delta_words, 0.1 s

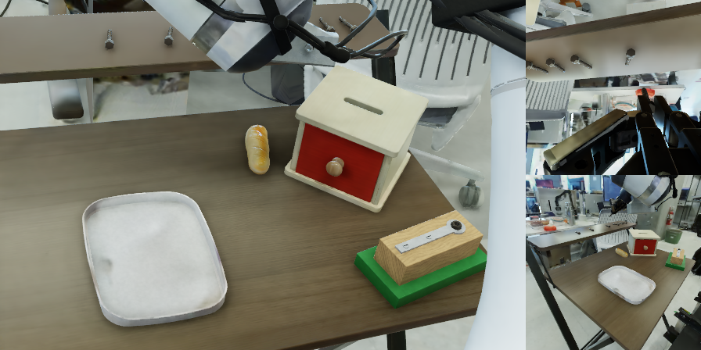R 60 468 940, -6 61 79, -100 1 -8, 12. Camera 690, 9 63 77, 99 -15 0

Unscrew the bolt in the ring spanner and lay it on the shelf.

R left 24 down 31 away 30 tipaway 4 cw 1 tipleft 1 close 12
